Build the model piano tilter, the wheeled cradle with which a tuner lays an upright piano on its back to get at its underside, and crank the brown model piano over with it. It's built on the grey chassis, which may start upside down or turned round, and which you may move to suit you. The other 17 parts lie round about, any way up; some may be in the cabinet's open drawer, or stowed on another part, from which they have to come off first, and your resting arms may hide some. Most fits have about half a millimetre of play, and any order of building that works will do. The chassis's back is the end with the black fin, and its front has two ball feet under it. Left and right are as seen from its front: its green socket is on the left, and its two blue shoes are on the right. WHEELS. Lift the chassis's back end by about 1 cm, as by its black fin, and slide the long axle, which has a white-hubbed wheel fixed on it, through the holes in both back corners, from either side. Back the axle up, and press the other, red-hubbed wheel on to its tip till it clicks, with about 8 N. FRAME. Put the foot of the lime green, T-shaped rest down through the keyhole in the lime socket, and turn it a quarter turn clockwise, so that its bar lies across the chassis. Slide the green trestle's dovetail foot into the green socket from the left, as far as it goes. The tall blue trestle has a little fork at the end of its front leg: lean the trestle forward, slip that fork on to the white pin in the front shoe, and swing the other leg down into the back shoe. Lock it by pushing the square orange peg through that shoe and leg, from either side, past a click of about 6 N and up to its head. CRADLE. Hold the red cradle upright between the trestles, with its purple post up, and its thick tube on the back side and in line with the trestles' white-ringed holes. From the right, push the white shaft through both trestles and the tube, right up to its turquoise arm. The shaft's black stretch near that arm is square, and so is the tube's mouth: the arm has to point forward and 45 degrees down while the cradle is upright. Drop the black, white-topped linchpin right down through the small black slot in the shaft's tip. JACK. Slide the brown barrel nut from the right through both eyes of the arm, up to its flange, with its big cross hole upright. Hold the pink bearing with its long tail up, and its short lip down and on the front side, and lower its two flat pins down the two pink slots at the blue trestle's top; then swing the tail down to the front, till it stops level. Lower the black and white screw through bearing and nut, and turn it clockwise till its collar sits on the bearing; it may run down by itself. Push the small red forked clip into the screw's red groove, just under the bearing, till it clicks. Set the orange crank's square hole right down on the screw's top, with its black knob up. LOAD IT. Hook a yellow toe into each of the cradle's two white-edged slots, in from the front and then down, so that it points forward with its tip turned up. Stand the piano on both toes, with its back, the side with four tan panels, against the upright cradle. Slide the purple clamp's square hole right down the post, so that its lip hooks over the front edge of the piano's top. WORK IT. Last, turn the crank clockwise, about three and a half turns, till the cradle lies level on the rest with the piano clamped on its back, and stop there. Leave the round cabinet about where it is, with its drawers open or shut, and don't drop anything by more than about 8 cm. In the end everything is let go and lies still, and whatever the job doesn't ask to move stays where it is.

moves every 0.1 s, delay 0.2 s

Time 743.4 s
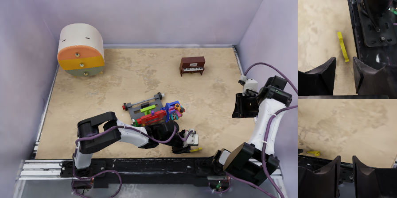C561 R592699341483591538598514511022 L551729313589544487489492401031

L502501500502503496500
L503499501501502496500
L503496502501501496500
L502496502
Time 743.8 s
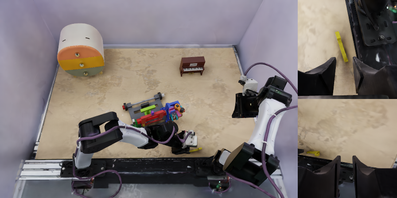C561 R592698341483591538598514511022 L551730312589542485486493401031

L501497501
hold
hold
hold
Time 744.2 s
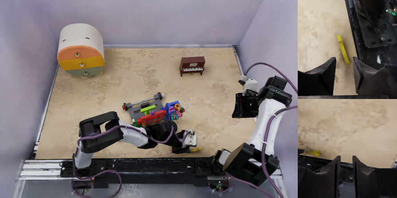C561 R592698341483591538598514511022 L551728312591539484485495401031

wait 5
L503505499
L506508498
L510513498499500500500
L514513498
L518506498500500496500
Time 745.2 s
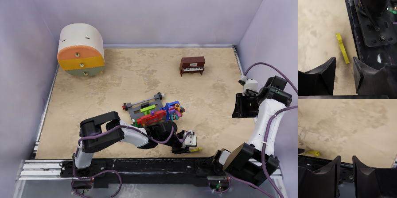C561 R592698341483591538598514511022 L551731312590540484485494401031

L521497499500501494500
L522491500501500493500
L520493499500500494500
L518495498500500495500
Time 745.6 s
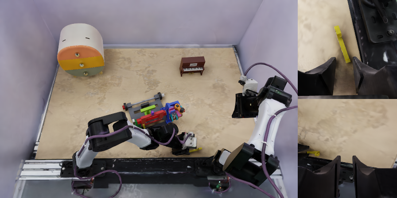C561 R592698341483591538598514511022 L552737313589542484485493401031

L517497497499500496500
L516500496499501497500
L513500495
L510500494
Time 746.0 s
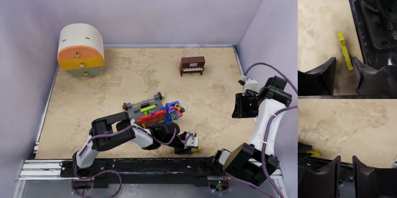C561 R592698341483591538598514511022 L555737313591538484485495401031

L507500493
L506500493
L505500494
L503500496
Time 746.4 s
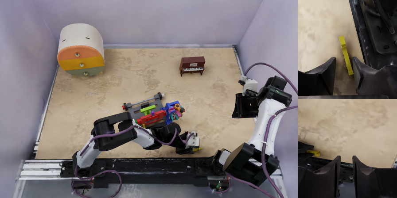C561 R592698341483591538598514511022 L558737313592537483484495401031

hold
hold
L499500501500499500468
L499500500500499500468
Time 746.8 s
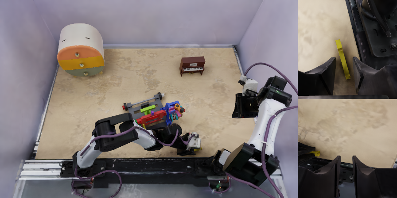C561 R592698341483591538598514511022 L558737312591536483484494402031

L499500500500499500479
L499501501500499501493
L499501501500499501493
L499501501500500501493
